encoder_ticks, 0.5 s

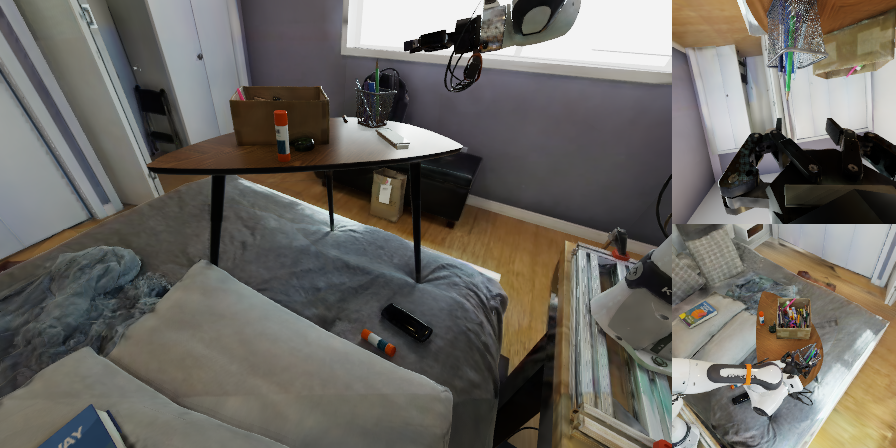R joints -75 0 42 -124 108 134 -117, 637 -256 212, 96 20 -22, -18 98 11, 64. Camera 292 564 241, 46 -67 -58, -81 -58 3
1197,2050,2529,635,3272,3578,713,64

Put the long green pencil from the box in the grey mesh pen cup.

done
